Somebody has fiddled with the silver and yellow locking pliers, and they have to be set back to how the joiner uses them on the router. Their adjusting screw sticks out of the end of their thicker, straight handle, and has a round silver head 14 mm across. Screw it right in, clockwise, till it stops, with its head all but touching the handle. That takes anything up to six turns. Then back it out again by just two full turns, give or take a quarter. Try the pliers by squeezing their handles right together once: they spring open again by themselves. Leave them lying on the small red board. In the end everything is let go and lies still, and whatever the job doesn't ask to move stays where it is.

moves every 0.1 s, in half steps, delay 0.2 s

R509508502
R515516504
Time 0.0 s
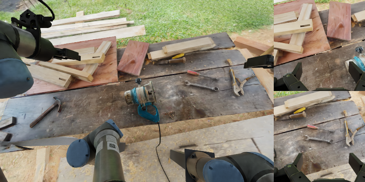C564 R598590311507588548599500486088 L418591335510588546599497485088

R536540509500496500494
R551556513497494500494
R580586519497490500487
R593602525497490500493
R614622528497488500485
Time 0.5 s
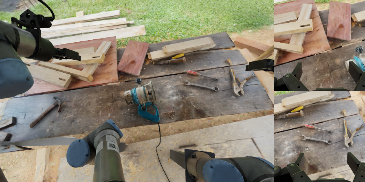C564 R605597313505588548599500488082 L418591335510588546599497485088

R620628531497488500492
R624634532497488500484
R621636532497488500491
R616640535496488499484
R612642537496488499492
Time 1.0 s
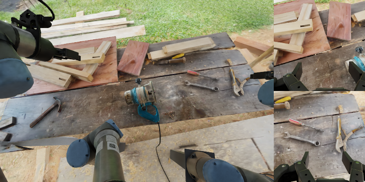C564 R631625319501589546600500497062 L418591335510588546599497485088

R595646542497488500487
R582646549497490500494
R547636554500492500495
R520622555
R500596547
